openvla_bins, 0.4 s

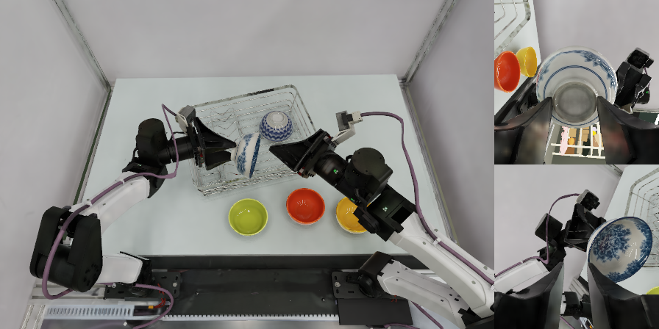R 69 -33 717, -71 -60 36, 39 9 92, 26. L -44 -38 827, 94 -25 23, 7 -52 -85, 49. Camera 945, -3 -51 -86

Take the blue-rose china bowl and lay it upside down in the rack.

156 152 158 91 174 113 77 143 119 144 152 99 162 21
